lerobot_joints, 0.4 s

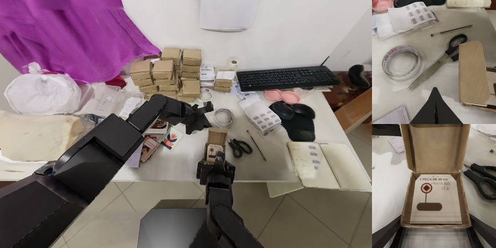R joints 13 2 37 -87 -8 -42 14, 418 -79 16, 82 -9 -57, -11 -99 -1, 79. L joints 35 -5 -40 50 1 -61 -10, 547 -63 64, 0 -79 -62, -100 0 0, 0. Torso joints 20. Base. Camera 219 22 624, 52 1 -86, 0 -100 -1
{"right_j1.pos": 13.5, "right_j2.pos": 2.1, "right_j3.pos": 36.7, "right_j4.pos": -87.5, "right_j5.pos": -7.9, "right_j6.pos": -42.4, "right_j7.pos": 14.5, "right_grip.pos": 79, "left_j1.pos": 35.0, "left_j2.pos": -5.4, "left_j3.pos": -40.1, "left_j4.pos": 49.9, "left_j5.pos": 1.1, "left_j6.pos": -60.6, "left_j7.pos": -10.2, "left_grip.pos": 0, "t1.pos": 20.0, "forward.pos": 0.0, "left.pos": 0.0, "turn_left.pos": 0.0}

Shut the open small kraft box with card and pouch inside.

{"right_j1.pos": 13.5, "right_j2.pos": 2.1, "right_j3.pos": 36.7, "right_j4.pos": -87.5, "right_j5.pos": -7.9, "right_j6.pos": -42.5, "right_j7.pos": 14.5, "right_grip.pos": 75, "left_j1.pos": 30.9, "left_j2.pos": -6.2, "left_j3.pos": -38.0, "left_j4.pos": 58.4, "left_j5.pos": 5.8, "left_j6.pos": -60.8, "left_j7.pos": -19.4, "left_grip.pos": 0, "t1.pos": 20.0, "forward.pos": -0.1, "left.pos": 0.0, "turn_left.pos": 0.0}
